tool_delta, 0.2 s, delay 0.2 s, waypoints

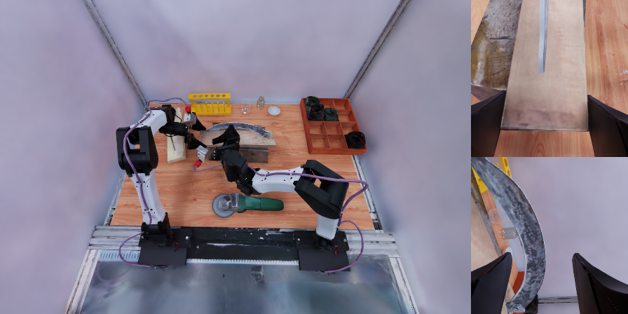R -37 627 475, -31 1 95, 14 -99 6, 65. L -153 740 540, 96 29 2, 1 2 -100, 81. Camera 857, -1 86 51, 100 2 0

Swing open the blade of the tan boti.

R482478494509489489499 L494500501499498500459
